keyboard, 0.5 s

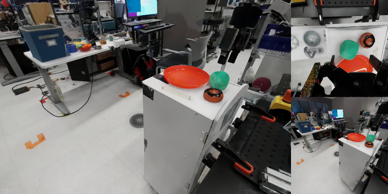R 274 189 464, -16 98 -14, -73 -21 -65, 88. Camera 277, 0 57 82, 100 1 0

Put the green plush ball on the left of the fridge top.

> a5 f30 s4 q1
